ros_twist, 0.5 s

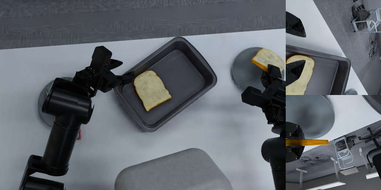R 477 -421 121, 83 -13 -54, 47 -36 81, 10. L 499 85 91, 47 -56 -68, -66 -73 15, 54. Camera 156 35 1123, 23 -1 -97, -3 -100 0

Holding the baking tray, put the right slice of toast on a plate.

right_twist: {linear: {x: 0.001, y: -0.010, z: -0.009}, angular: {x: -0.01, y: -0.01, z: -0.06}}
right_gripper: {position: 0.005}
left_twist: {linear: {x: -0.158, y: 0.244, z: -0.007}, angular: {x: 0.20, y: 0.20, z: 1.13}}
left_gripper: {position: 0.075}
